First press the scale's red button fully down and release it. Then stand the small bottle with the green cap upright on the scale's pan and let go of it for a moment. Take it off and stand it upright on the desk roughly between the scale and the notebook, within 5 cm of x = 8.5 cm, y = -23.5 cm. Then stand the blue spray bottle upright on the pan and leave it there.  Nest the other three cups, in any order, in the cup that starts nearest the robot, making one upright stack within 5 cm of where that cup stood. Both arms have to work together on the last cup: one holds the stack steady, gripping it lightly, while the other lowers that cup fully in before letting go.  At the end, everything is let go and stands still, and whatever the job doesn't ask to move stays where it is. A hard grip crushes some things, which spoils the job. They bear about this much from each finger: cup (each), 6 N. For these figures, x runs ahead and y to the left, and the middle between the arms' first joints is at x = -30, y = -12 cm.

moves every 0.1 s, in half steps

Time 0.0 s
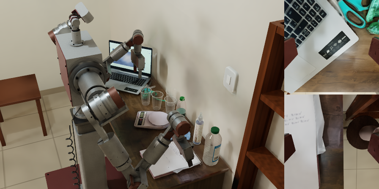C534 R558797551526596509534499406084e495784511 L494796757499600499538500407084e435772741

R484500528500492500500
R465502555500484500500
R448502580502478501460
R439502598501474503460
R436502606499470502460
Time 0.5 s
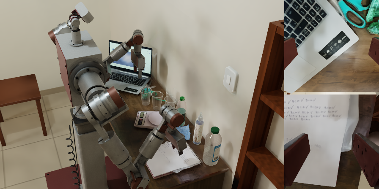C534 R546797570525596514552499414042e493786519 L494796757499600499538500407084e435772741

R436500606500470500460
R437500604502470501465e497502551
R437500604502470501483e499500551
R437500604502472501500
R436500606502472501500
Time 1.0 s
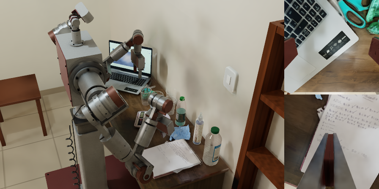C534 R530797598520596522574500433000e492786534 L494796757499600499538500407084e435772741

R436500606500470500500
R437500604500470500500
R436498606502470501500
R436498606502470501500
R437498604500472500500
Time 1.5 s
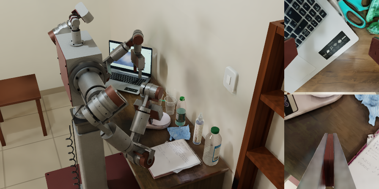C534 R513797627514595527590500456000e490783551 L494796757499600499538500407084e435772741

R434498605500472500500
R436498606500470500500
R437498604499470502500e507472563
R446514590502476501500e510476545
R460532579500480500500
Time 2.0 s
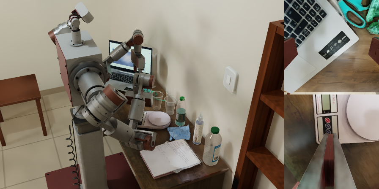C534 R500798652508595531598499479000e490778566 L494796757499600499538500407084e435772741

R477540551500488500500
R490544526
R494526509
R496506500e511498500
Re513496501
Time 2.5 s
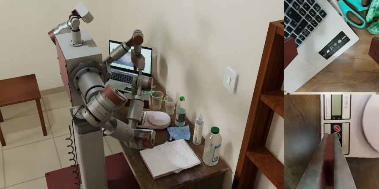C534 R497806659506595531599499485000e489778567 L494796757499600499538500407084e435772741

hold
hold
hold
R502524512
R507548525
R508556529
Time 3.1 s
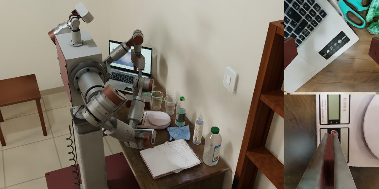C534 R498812663506595531599499484000e490778567 L494796757499600499538500407084e435772741

R507556531
R504546521e515496500
R501534513e520496497
R502524505
R502512501
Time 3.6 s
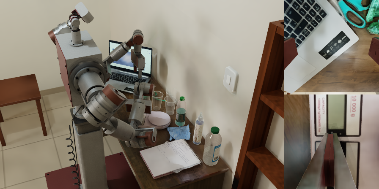C534 R499822667506595531599499485000e491778567 L494796757499600499538500407084e435772741

R500508500
R498510499
R498506499e514496497
Re517494500
hold
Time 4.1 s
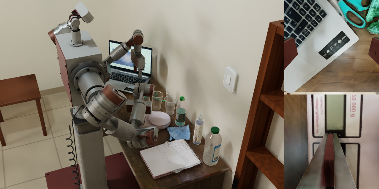C534 R499823667506595531599499485000e493777566 L494796757499600499538500407084e435772741

hold
hold
R503472499500504500500
R504444500502508501500
R529428492503512499500
R554420483503514497500
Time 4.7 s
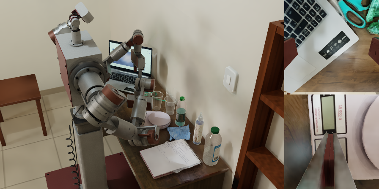C534 R503812666508595532598499478000e496775568 L494796757499600499538500407084e435772741

R568418480505514498540e557474497
R579420476504516500540e565470494
R584420473505516498540
R583420475503514497520
R581420475503514497507
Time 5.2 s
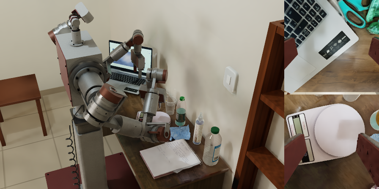C534 R524790659514593534593499464057e510767567 L494796757499600499538500407084e435772741

R581418476505516498500
R581420475505516498500
R581418475505516498500
R581420476505516498500
R581420476503514497500
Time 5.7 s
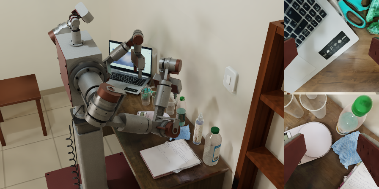C534 R546768652521591535587499451058e522757568 L494796757499600499538500407084e435772741

R568444486503512499500
R558466500503510499500
R542496513e497492514
R530520523e482504517
R512512518
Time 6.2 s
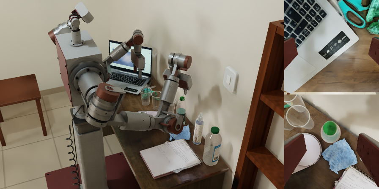C534 R559764654524590535584499445058e526752570 L494796757499600499538500407084e435772741

R500502504
hold
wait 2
R504530510
R509558521
R508564523
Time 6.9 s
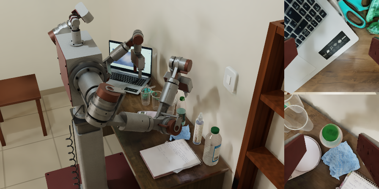C534 R560771657524590535584499445058e524754570 L494796757499600499538500407084e435772741

R510558523
R510548519
R509540515
R504520506e486510503
R499504502e490506504
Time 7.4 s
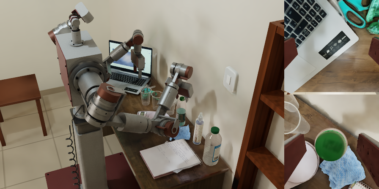C534 R562782661524591535584499445058e521757570 L494796757499600499538500407084e435772741

hold
hold
hold
R500500500500500500493
R500500500500500500493
R500500500500500500487
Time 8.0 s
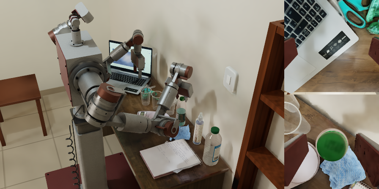C534 R562782661524590535584499445049e520757570 L494796757499600499538500407084e435772741

R500500500500500500487
R500500500500500500487
R500500500500500500487
R500500500500500500487
R500500500500500500487
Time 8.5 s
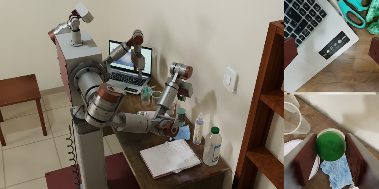C534 R562782661524590535584499445029e520757570 L494796757499600499538500407084e435772741

R500500500500500500487
R500500500500500500493
R500500500500500500493
R500468500500500500493
R500438500
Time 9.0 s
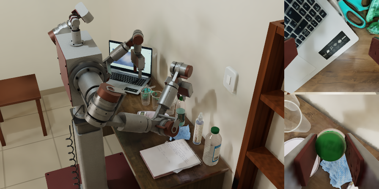C534 R562779660523591534584499445029e520757571 L494796757499600499538500407084e435772741

R491434494
R480438490
R451464482
R425488478
R409498502
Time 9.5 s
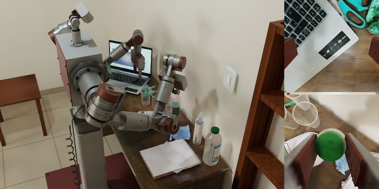C534 R550767657524591535584499445029e520755574 L494796757499600499538500407084e435772741

R398502528
R409500532
R423502529
R454516518
R482530508
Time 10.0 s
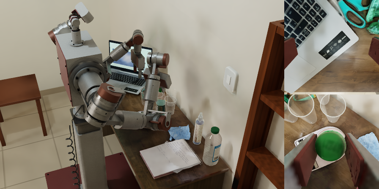C534 R531769664524591535584499446029e510758580 L494796757499600499538500407084e435772741

R495520502
R497506501
hold
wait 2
R500504500
R500508500
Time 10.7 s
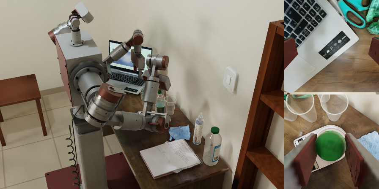C534 R530772664523591535584499446029e509760579 L494796757499600499538500407084e435772741

R501510498
R500510500
R500506500500500500529e513498490
R500502500500500500529e514496493
R503502499500500500514
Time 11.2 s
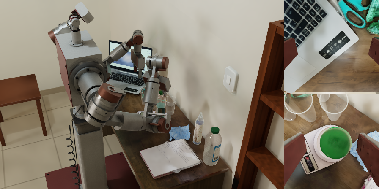C534 R530774664524591535584499445057e510760578 L494796757499600499538500407084e435772741

hold
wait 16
R500500500500500500493
R500500500500500500493
R500500500500500500487
R500500500500500500487
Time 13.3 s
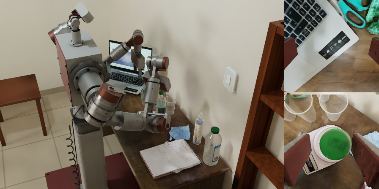C534 R530774664524591535584499445043e510760578 L494796757499600499538500407084e435772741

R500500500500500500487
R500500500500500500487
R500500500500500500487
R500500500500500500487
R500500500500500500487
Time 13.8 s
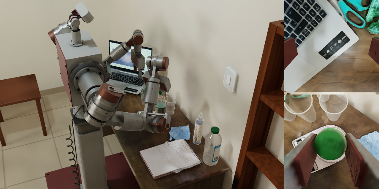C534 R530774664524591535584499445029e510760578 L494796757499600499538500407084e435772741

R500500500500500500493
R500500500500500500493
R499482491500500500493
R497466481
R493478448
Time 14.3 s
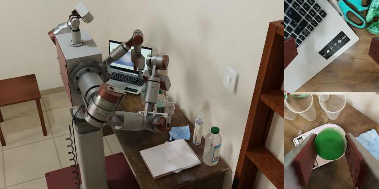C534 R530770660524591535584499446029e512760576 L494796757499600499538500407084e435772741

R490494418
R489500399
R488504385
R488504385e517530427
R488504392e515526431
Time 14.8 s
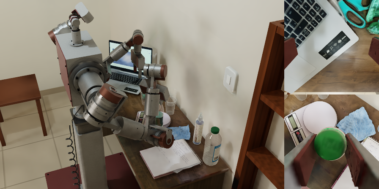C534 R526769632523591535584500446029e514768561 L494796757499600499538500407084e435772741

R495522422
R497540454
R497548480
R500550496
R501528498
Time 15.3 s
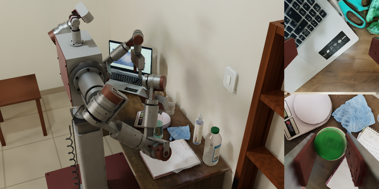C534 R525778624524590536584500445029e511774549 L494796757499600499538500407084e435772741

R501506498
R500500500
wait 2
R502504501
R501508503
R500512500
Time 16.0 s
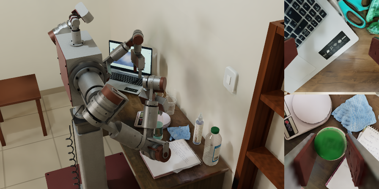C534 R525780624524590536584500445029e510775548 L494796757499600499538500407084e435772741

R500512500
R500506500500500500529
R500502500500500500529
R500500500500500500514
hold
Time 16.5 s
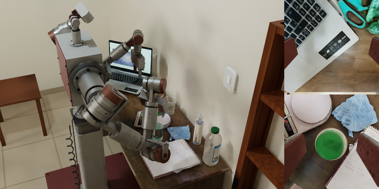C534 R525781624523590536584500445057e510776547 L494796757499600499538500407084e435772741

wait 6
R496476490500502500500
R491450479500506500500
R518452477500510500500
R546460477500510500500
R576468477500512500500
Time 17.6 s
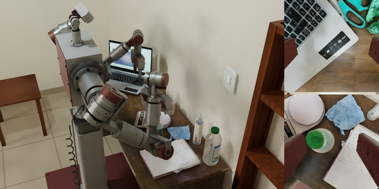C534 R531771619526591533580500439057e516771550 L494796757499600499538500407084e435772741

R598474475500514500500
R608474472500514500500
R610474473501514498500e554464468
R610474473500514500500
R608472472500514500500
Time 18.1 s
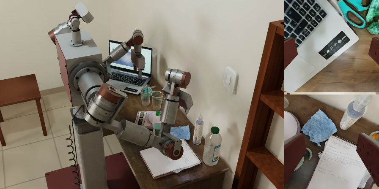C534 R560765612530591530571500430057e528763544 L494796757499600499538500407084e435772741

R597486483500512500500
R587500494500510500500
R562514508500506500500
R540524518e491506511
R519516512e488508513
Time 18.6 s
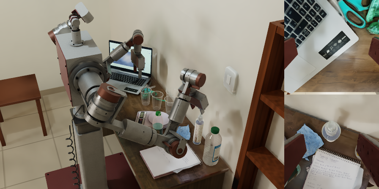C534 R578766612532590528567499426057e532759542 L494796757499600499538500407084e435772741

R501504503
hold
hold
R510530508
R517558516
R517562518
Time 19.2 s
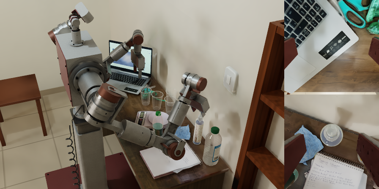C534 R581773614532590528567500426057e530762542 L494796757499600499538500407084e435772741

R517560518
R514550514
R513540512
R507520505
R500504500
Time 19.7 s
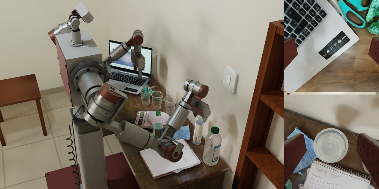C534 R584784617532591528567500425057e527765541 L494796757499600499538500407084e435772741

hold
hold
R500500500500500500493
R500500500500500500493
R500500500500500500487
R500500500500500500487
